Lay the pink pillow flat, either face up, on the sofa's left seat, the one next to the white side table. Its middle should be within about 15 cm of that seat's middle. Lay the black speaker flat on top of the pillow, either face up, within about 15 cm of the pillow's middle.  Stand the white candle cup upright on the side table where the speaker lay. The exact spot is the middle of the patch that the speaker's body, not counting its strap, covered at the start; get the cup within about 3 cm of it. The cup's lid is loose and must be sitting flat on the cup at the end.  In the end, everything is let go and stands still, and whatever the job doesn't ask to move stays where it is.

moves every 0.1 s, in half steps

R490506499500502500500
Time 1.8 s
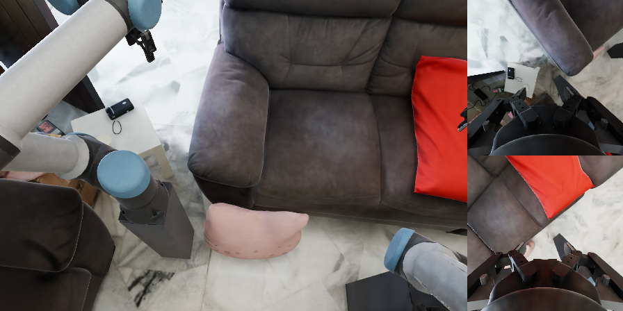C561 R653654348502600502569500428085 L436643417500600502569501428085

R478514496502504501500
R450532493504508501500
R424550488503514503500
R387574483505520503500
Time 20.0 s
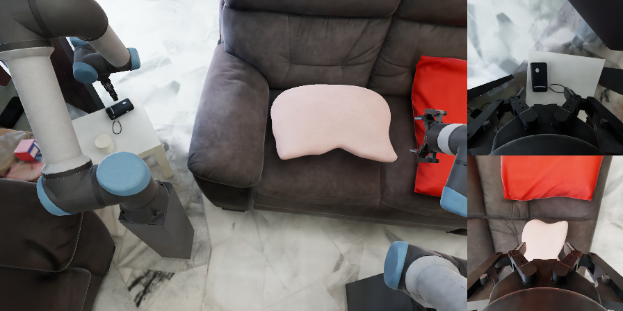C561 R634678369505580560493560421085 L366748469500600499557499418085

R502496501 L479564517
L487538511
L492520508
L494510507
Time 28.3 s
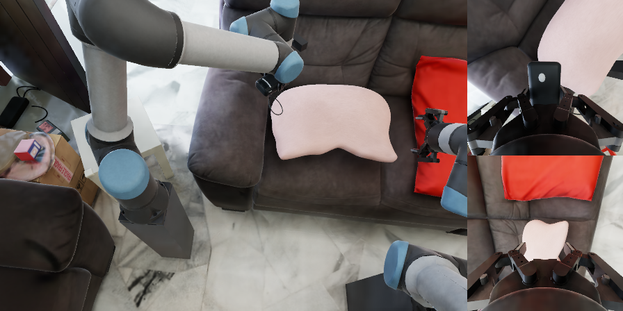C561 R634678369505579560493561421085 L539691432500600500559500419062

L704490454
L705502452
L707514451
L703536452
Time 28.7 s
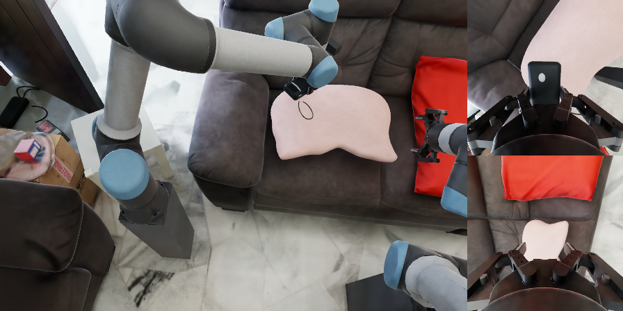C561 R634678369505579560493561421085 L564691427500600500559500419062

L698554453
L674570461
L649580467
L610578475
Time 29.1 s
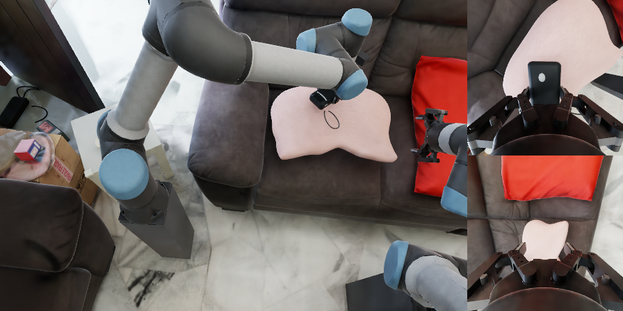C561 R634678369505579560493561421085 L585698422500600500559500419062

L577570483
L548554490
L528540495
L517526498500500500523
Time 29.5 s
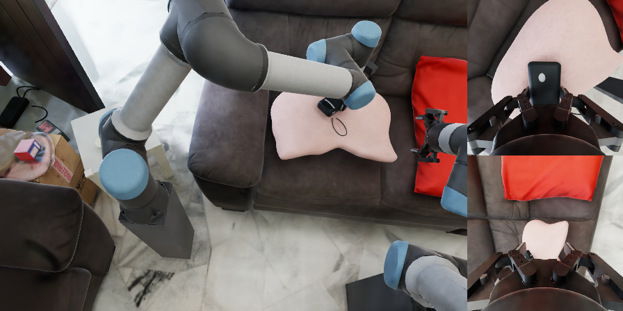C561 R634678369505579560493561421085 L592705420500600500559500419062

L510518501500500500523
L506510500500500500523
L506508502500500500523
L504506501500500500523
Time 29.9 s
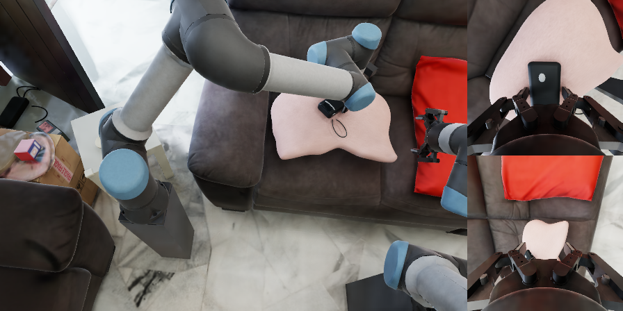C561 R634678369505579560493561421085 L592706420500600500559500419080

L504504501500500500509
L504504501
hold
hold
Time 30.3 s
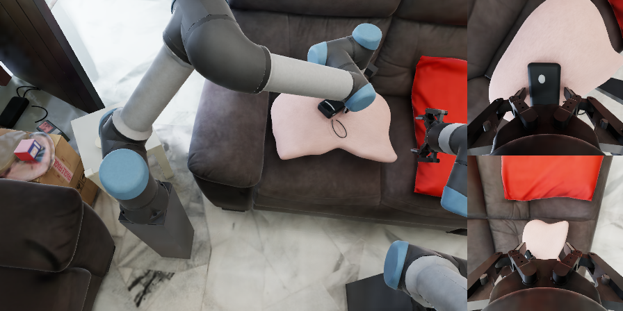C561 R634678369505579560493561421085 L593706420500600500559500419085

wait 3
L498490499
L498480499
L494460500
L489440501500496500500
L472420505502488499500
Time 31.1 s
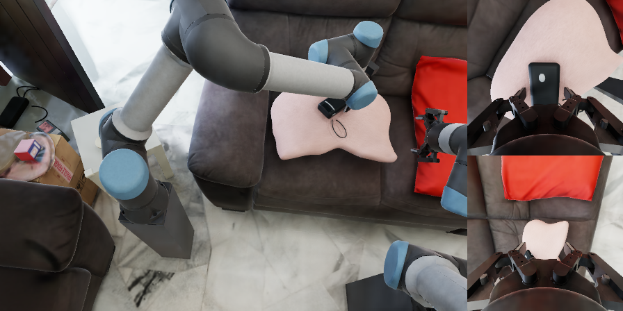C561 R634678369505579560493561421085 L592704420500600500559500420085

L454406511502480499500
L419408518504466499500
L386418524504454499500
L349438531507438498500
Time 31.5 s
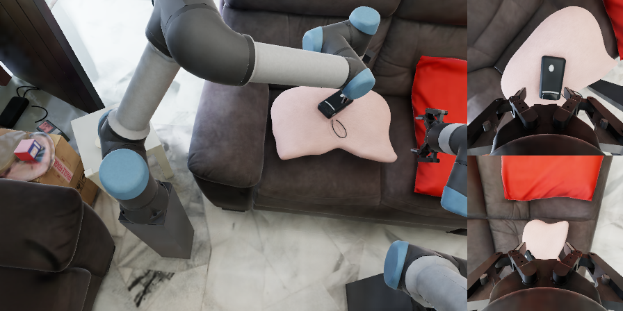C561 R634678369505579560493561421085 L585693422500600501569501427085

L321454536507426498500
L299470540509418498500
L286482543509412498500
L278490543509408498500
